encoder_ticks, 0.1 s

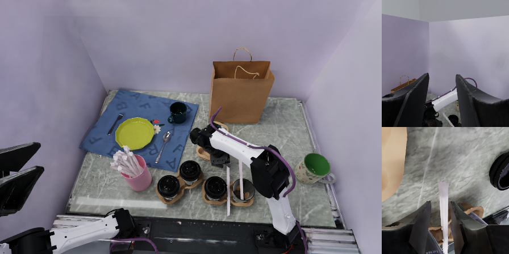R joints 46 124 100 -78 26 48, 276 -93 66, 20 -43 -88, -4 -90 43, 30. L joints -59 40 120 -45 0 -1, 4 287 648, 41 -70 58, -86 -50 0, 41. Camera -120 39 935, 56 3 -83, 5 -100 0
2567,3457,3189,1160,2341,2597,30,1375,2501,3410,1539,2051,2037,41

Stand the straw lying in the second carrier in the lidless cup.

2555,3452,3142,1211,2346,2574,30,1375,2501,3410,1539,2051,2037,40
